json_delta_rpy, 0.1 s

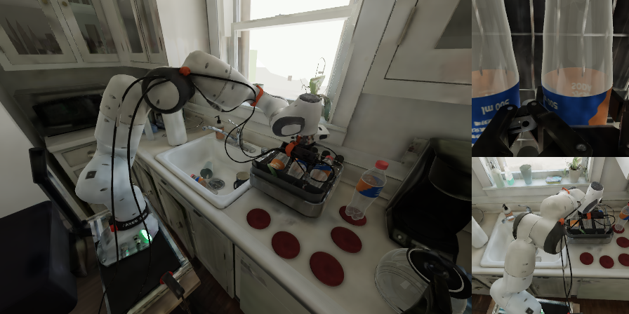R 664 -339 108, 29 3 -95, -9 100 1, 65. Camera 0 -594 563, 58 61 -54, 73 -69 0

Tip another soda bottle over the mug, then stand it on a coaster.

{"arm": {"position": {"x": 1.4, "y": 0.3, "z": 8.5}, "grip": 0.31}}
